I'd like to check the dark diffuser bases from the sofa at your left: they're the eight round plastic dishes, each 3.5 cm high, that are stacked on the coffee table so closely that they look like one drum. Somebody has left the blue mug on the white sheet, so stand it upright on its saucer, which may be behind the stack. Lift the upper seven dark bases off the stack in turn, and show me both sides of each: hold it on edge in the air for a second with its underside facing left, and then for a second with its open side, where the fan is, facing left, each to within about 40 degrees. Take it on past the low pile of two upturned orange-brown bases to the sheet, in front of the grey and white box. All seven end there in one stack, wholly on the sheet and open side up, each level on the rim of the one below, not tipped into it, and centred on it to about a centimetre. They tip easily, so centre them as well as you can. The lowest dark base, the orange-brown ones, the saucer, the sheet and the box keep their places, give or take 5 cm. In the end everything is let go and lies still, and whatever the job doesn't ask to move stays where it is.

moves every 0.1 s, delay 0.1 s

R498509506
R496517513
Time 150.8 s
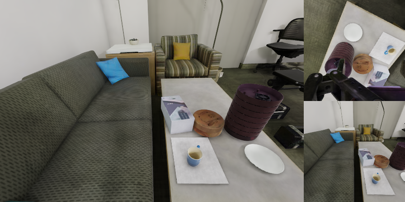C533 R613484289503599513408508462088e632392165

R493528521
R490536526
R488540528
R485542529
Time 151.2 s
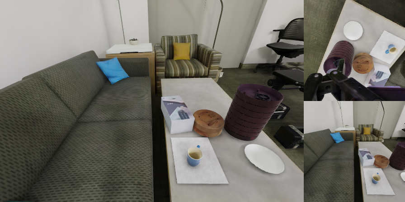C533 R611492294503599513408508461088e630389174

R483542529
R482541529
R481540529
R480539530
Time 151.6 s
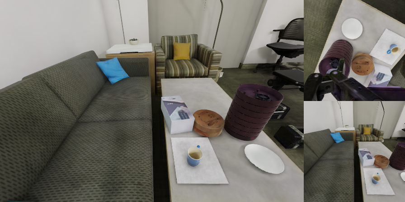C533 R608505301503599513408508461088e627384189

R479539530
R478540529
R477540529
R477541528
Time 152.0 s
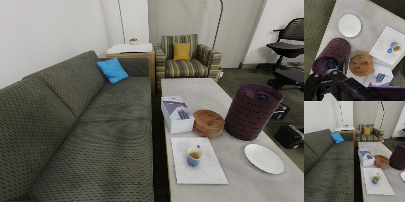C533 R602516307502599513408507461088e623382206

R477541528
R476542527
R476542526
R475542525
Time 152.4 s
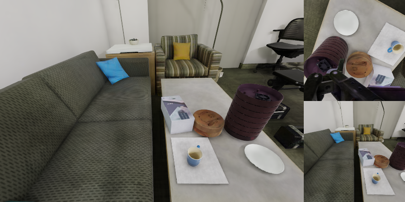C533 R596528312503599512408507461088e620384222

R474542524
R473542524
R472542523500503500500
R472542522500505500500
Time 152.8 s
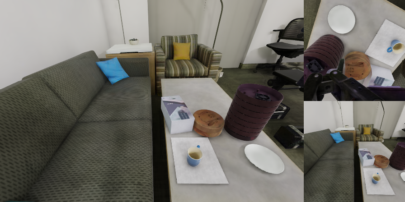C533 R589540316503599512408507462088e615390237

R473542522500506500500
R473542522500506500500
R473542521500506500500
R473542520501507500500
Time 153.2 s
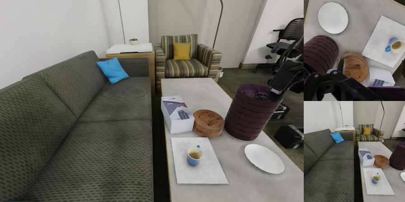C533 R581551319503600510406506466088e610397249

R472542520501507500500
R472542519501507500500
R472542518501507500500
R472541518501507500500
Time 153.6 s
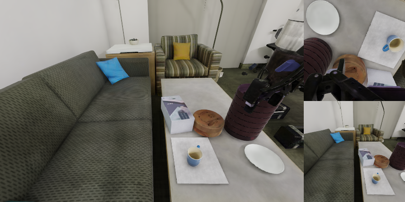C533 R573563322503600508404505472088e603406258

R471541517500508500500
R470541516500508501500
R470541515500509501500
R469542514500509501500
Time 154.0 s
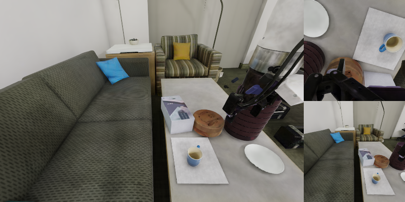C533 R565574324503600507403504478088e596416264

R468542513500510501500
R467542512500510501500
R468542512500510501500
R468542511500510501500
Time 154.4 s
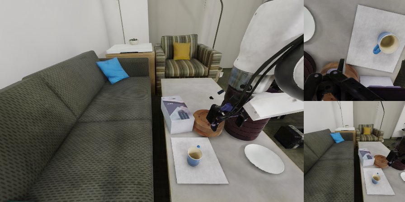C533 R556586325502600505401503486088e589427268

R469542510500511501500
R469542509499512501500
R477531508500509500500
R479529508499509500500
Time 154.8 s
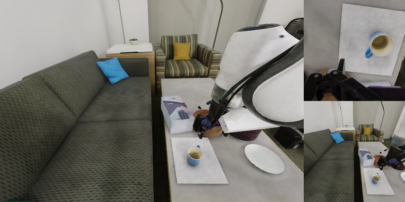C533 R548597325501600504400501494088e584437270

R482526507499509500500
R483524507498509500500
R486519505498508500500
R488518504498507500500
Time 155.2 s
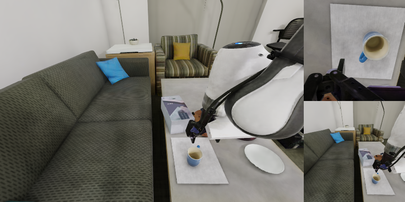C533 R544604326501600504400501500088e581445271

R490516504499506500500
R492514503499506499500
R492513503499506499500
R493512503499505499500
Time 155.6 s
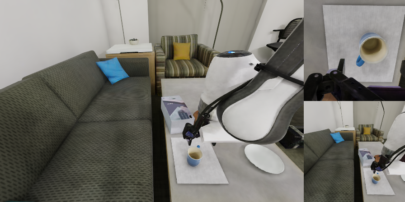C533 R542608326500600503400500504088e580449271

R494511503499505499500
R495511503499505499500
R495509503499505499500
R496507503499504499500
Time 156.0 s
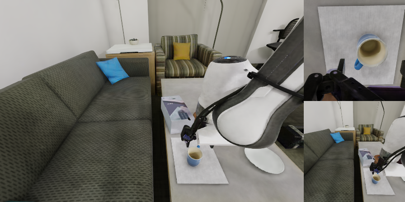C533 R541611326500600503400500507088e579452271

R496504502499503499500
R497502502499503499500
R498501502499502499500
R498500502
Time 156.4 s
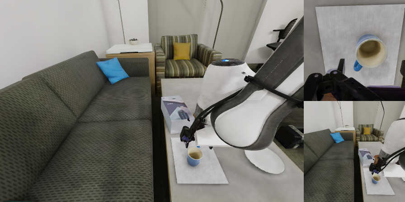C533 R541612327500600503400500507088e579453272

R498500501
R498500501
hold
hold
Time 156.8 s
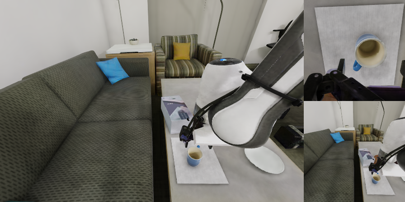C533 R540612327500600502400500509088e579453271

hold
R502501501
R502500501
hold
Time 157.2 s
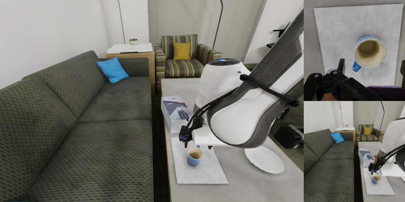C533 R540612327501600502400501509088e579454271

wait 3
R500508500
R500516501
R500522501
R500525501
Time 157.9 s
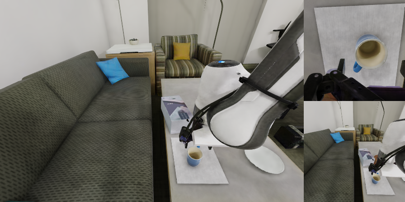C533 R540614327501600502400501509088e578456271

R499523502
R498518503
R497514504
R497512504
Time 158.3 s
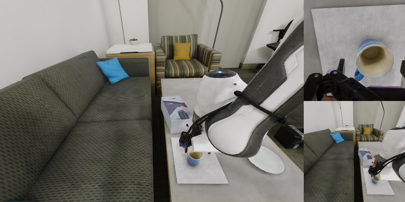C533 R541620326501600501400501509088e578461272

R498511503
R499511503
R499512502
R499510502
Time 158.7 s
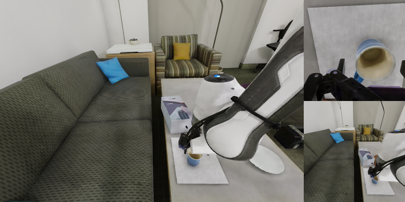C533 R540623327501600501400501509088e578464272

R499507502
R499504502
R499502502
R499501502
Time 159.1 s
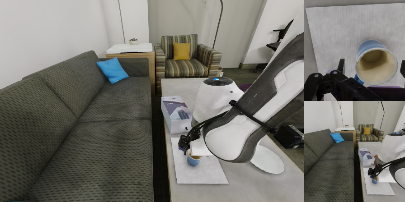C533 R540624327501600502400501509088e578466272

hold
hold
hold
hold
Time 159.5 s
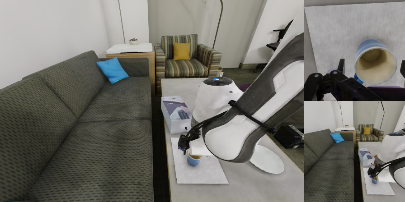C533 R540624327501600502400501509088e578466272

R500500500500500500460
R500500501500500500460
R500500501500500500460
R500500500500500500460
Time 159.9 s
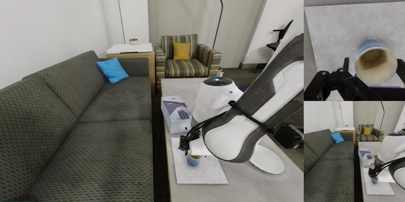C533 R540624327501600502400501509066e578466272

R500500500500500500460
R500500499500500500460
R500500499500500500460
R500500499500500500460
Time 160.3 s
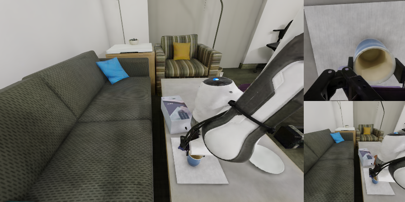C533 R540624327501600502400501510064e578466272

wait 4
R508491499
R516482500
R529477500
R540472499499501500490
R546470498
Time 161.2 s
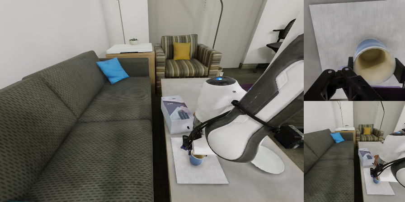C533 R545623328502600503401502511064e580464273

R549470497
R549471496
R549473494499500502490
R548475493
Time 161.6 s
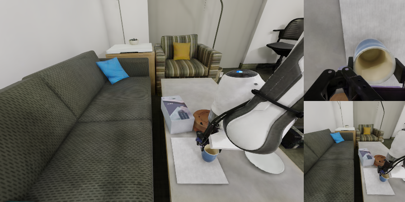C533 R560619330502600502401502513064e586458276

R547477493
R546479493
R545479493
R544480494
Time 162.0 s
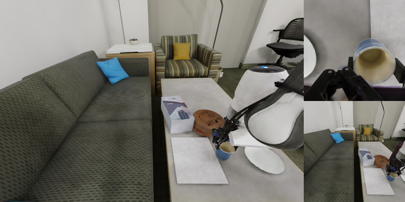C533 R575618329502600502401502514064e593454279

R543481494499498502490
R543482495
R543483495
R542485495500498502490
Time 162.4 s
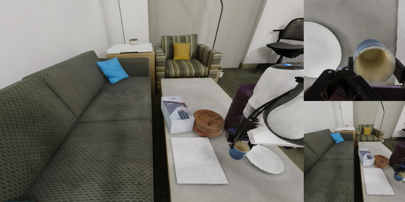C533 R590617329503600502401502515064e601452282

R542486495
R541488496500498502490
R541489496500497502490
R527488497500497502490
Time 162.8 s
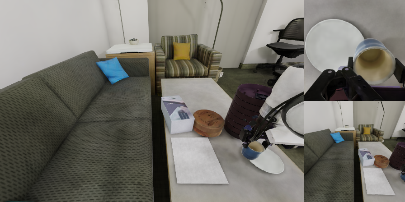C533 R604617329503600501401503516064e609451284

R524490497500497502490
R520491498500497502490
R519492498500497502490
R514493498501497503490
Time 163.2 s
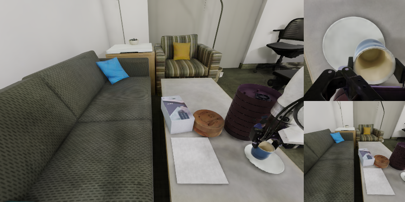C533 R612617329503600501401503517064e615451285

R511496498501497503490
R508498498501497503490
R505500498501497503490
R503501499501497503490
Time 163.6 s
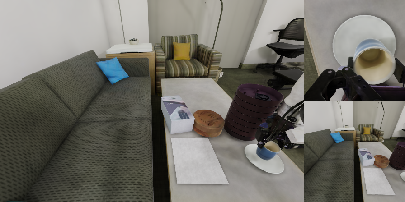C533 R617618328503600501401503517064e619451285

R502502500501497503490
R502502501501497503490
R502503503501497503490
R501502504501497503490
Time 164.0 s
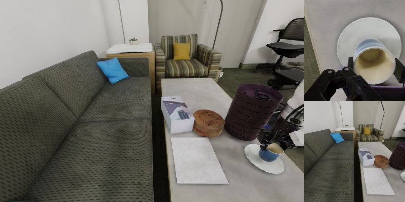C533 R619619327503600500401503517064e620453285

R499501505501497503490
R497499505501497503490
R495498504501497503490
R494497504501497503490
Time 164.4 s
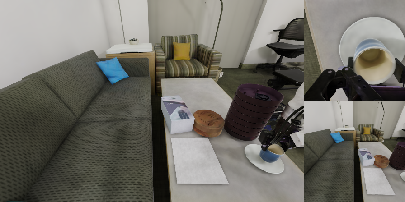C533 R621620327503600500401503517064e621454285

R495497504501497503490
R497497503501498502490
R499497502
R499498501
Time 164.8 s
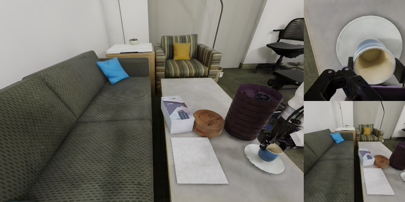C533 R620620328501600501401501515064e623454285

R498498500
R498498500
hold
hold
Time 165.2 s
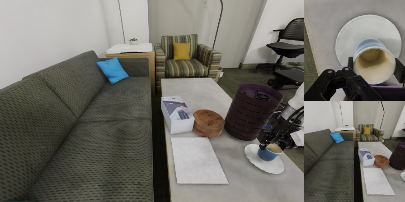C533 R619620328500600501401500514064e624454285

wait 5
R501502499
R501506499
R501509499
R501512500
R501515500
R501517500
R501517500
R501514501
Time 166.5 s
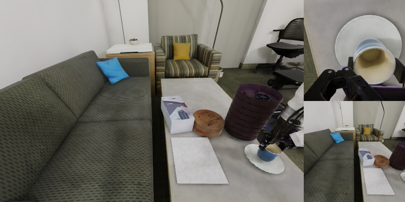C533 R619621328500600501401500514064e624455285

R501512502
R501510502
R501509502
R501509501
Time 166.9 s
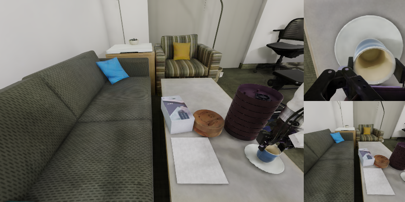C533 R619622328500600501401500514064e624456286

R501509501
R501507500
R501504501
hold
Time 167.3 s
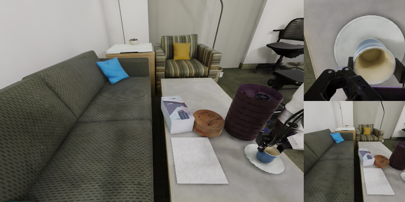C533 R619624328501600501401501514064e623458286

hold
hold
R501501499500501500514
R500501499500501500510
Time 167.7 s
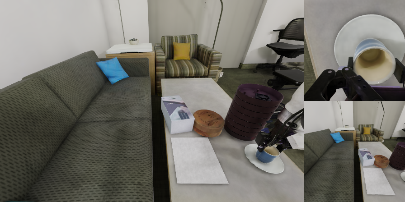C533 R619624329501600501401501514064e623458286

R500501499500501500511
R500500499500501500505
hold
hold
